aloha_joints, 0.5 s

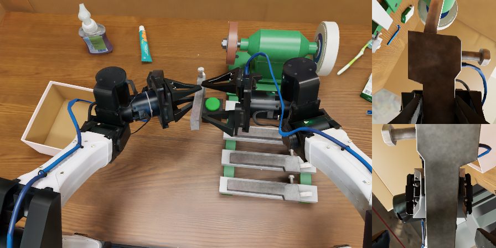R joints 17 87 50 19 -66 103, 316 9 264, 12 99 -11, -46 -4 -89, 74. L joints -12 86 44 27 57 -104, 347 32 238, 35 -93 -14, 48 5 88, 25. Camera -4 2 846, 42 7 -91, 5 -100 -6
[-0.201, 1.503, 0.761, 0.476, 0.989, -1.817, 0.26, 0.294, 1.515, 0.868, 0.331, -1.150, 1.792, 0.80]

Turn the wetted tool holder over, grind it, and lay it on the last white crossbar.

[-0.201, 1.503, 0.764, 0.473, 0.989, -1.817, 0.00, 0.316, 1.550, 0.875, 0.353, -1.140, 1.805, 0.79]
